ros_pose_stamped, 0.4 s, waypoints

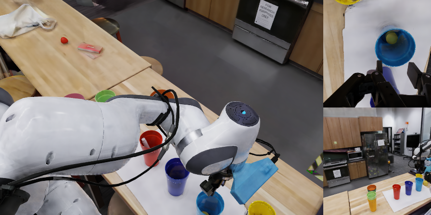R 320 -270 242, 4 2 -100, -98 21 -3, 44. Camera -75 -370 972, 55 42 -72, 61 -79 0
pose: {position: {x: 0.3197, y: -0.2702, z: 0.2424}, orientation: {x: -0.628, y: 0.778, z: -0.002, w: 0.022}}
gripper: {position: 0.0444}

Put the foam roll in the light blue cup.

pose: {position: {x: 0.3071, y: -0.2720, z: 0.2471}, orientation: {x: -0.617, y: 0.787, z: 0.002, w: 0.001}}
gripper: {position: 0.0440}
